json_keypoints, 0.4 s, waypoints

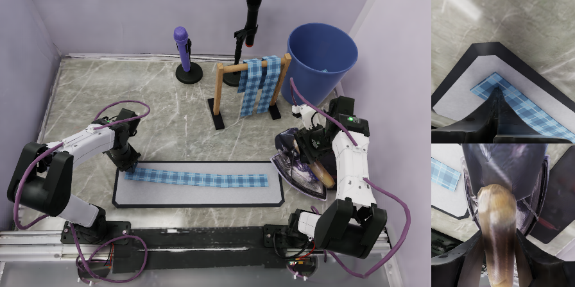R 218 -328 150, 33 23 -92, 54 -84 -1, 37. L 210 232 25, 13 11 -98, 69 -72 1, 0. Camera -217 -6 980, 49 -4 -87, 1 -100 6
{"right": {"points": [179.0, -354.9, 260.6, 202.9, -303.9, 150.8, 233.9, -351.6, 150.1]}, "left": {"points": [194.4, 218.0, 143.1, 217.0, 224.3, 25.0, 203.2, 238.7, 24.8]}}

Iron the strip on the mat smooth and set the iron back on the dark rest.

{"right": {"points": [207.4, -405.7, 260.1, 252.1, -383.9, 150.5, 256.1, -403.5, 150.1]}, "left": {"points": [190.8, 220.0, 135.0, 211.3, 227.2, 16.6, 197.3, 241.5, 16.7]}}
